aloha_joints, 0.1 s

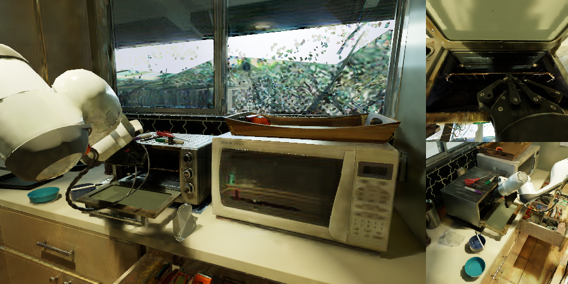R joints -59 52 81 -109 -93 141 56, 738 124 162, 66 9 -75, -13 99 1, 0. Camera 32 -610 437, 86 48 -18, 49 -87 -1
[-1.025, 0.910, 1.411, -1.906, -1.623, 2.456, 0.980, 0.00]

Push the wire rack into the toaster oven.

[-1.035, 0.931, 1.395, -1.936, -1.598, 2.452, 0.932, 0.00]
